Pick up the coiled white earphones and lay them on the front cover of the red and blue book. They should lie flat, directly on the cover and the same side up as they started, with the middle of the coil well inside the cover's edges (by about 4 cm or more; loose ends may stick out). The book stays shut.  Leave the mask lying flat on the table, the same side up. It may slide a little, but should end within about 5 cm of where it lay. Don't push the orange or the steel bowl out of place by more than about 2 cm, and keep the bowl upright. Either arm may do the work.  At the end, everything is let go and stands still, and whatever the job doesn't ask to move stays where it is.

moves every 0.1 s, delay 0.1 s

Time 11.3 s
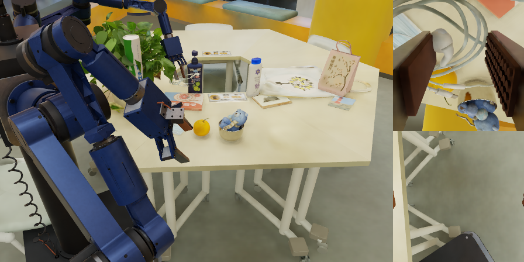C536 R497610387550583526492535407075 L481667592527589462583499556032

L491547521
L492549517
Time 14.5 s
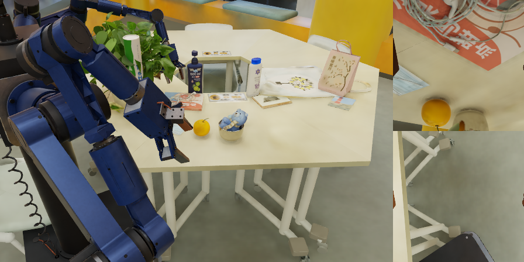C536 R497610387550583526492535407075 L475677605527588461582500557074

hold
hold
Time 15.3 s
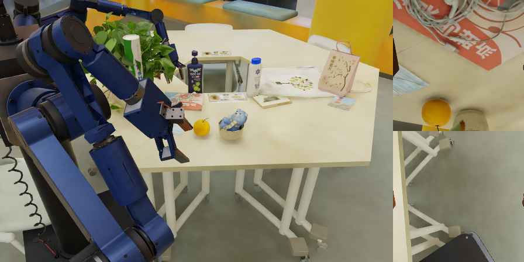C536 R497610387550583526492535407075 L475677605527588461582500557074

done
